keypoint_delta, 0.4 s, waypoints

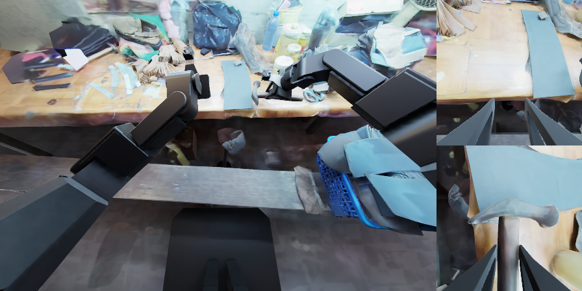R 216 400 476, -37 84 39, 12 -37 92, 28. L -63 338 423, 13 67 73, 99 -16 -3, 39. Base. Camera 468, 1 87 49, 100 -1 0

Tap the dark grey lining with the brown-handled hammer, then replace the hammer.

R536505498496489520490511468 L500500500505500500496501500 B500500499
